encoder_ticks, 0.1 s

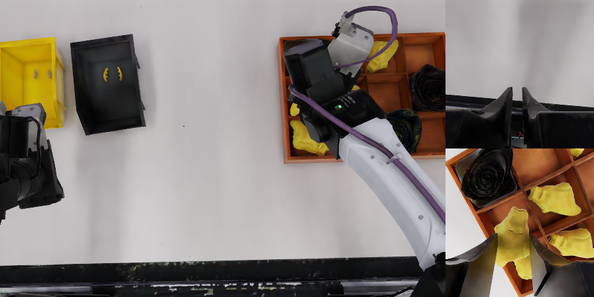R joints 24 104 77 -33 29 42, 414 -182 111, 61 -25 -76, -42 -91 -4, 39. L joints -5 73 58 -59 -4 -13, 228 289 125, 27 4 -96, 16 -99 0, 12. Camera 155 -8 863, 19 0 -98, 0 -100 0
2317,3230,2930,1671,2378,2525,39,1995,2882,2703,1376,2001,1896,12

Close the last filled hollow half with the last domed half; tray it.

2306,3224,2948,1695,2376,2513,0,1995,2882,2703,1376,2001,1896,11
